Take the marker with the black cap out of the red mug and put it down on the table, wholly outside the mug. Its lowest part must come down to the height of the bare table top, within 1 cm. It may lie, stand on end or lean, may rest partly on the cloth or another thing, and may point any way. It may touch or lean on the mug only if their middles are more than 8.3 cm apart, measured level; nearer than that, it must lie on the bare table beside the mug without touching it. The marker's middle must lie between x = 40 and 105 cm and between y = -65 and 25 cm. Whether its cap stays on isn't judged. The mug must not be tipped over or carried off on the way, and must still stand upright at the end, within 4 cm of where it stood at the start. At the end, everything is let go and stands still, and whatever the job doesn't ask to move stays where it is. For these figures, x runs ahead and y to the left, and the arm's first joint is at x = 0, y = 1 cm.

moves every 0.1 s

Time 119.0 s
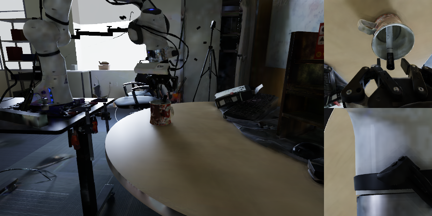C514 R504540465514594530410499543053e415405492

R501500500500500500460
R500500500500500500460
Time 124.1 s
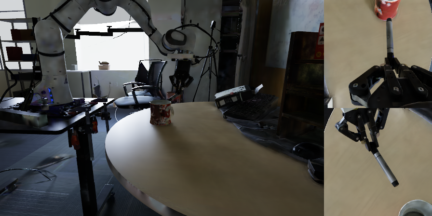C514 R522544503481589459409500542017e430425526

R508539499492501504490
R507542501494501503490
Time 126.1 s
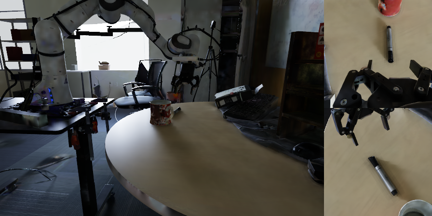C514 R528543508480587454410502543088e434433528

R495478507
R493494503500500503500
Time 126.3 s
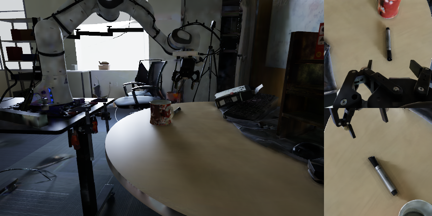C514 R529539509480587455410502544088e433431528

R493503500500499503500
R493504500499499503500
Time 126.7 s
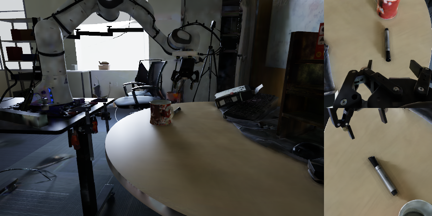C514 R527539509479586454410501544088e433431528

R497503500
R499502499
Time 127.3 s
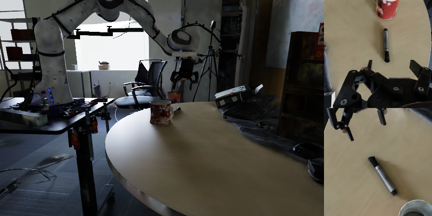C514 R527540509478586454410500543088e433431528

hold
hold
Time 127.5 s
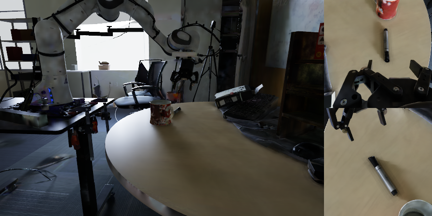C514 R527540509478586454410500543088e433431528

hold
hold
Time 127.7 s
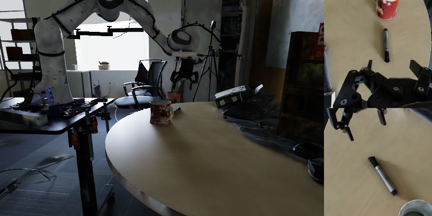C514 R527540509478586454410500543088e433431528

hold
hold
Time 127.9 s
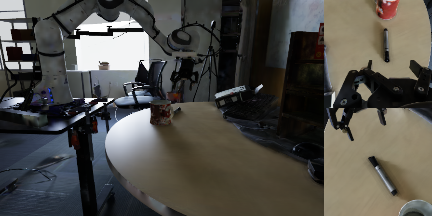C514 R527540509478586454410500543088e433431528

hold
hold
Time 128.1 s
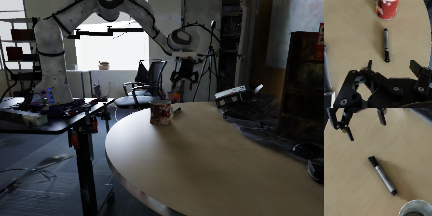C514 R527540509478586454410500543088e433431528

hold
hold
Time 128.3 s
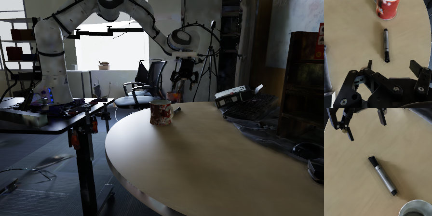C514 R527540509478586454410500543088e433431528

done
